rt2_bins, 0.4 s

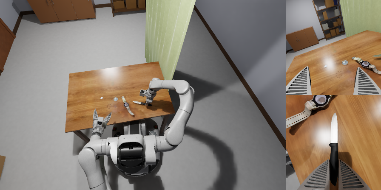R 500 -131 46, 5 14 -99, 96 -28 1, 21. L 359 249 203, 92 -3 -38, -14 -95 -28, 119. Camera -197 -44 1367, 52 -4 -86, -5 -100 1

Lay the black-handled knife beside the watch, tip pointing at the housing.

0 128 135 115 129 129 162 224 128 128 128 128 128 128 2
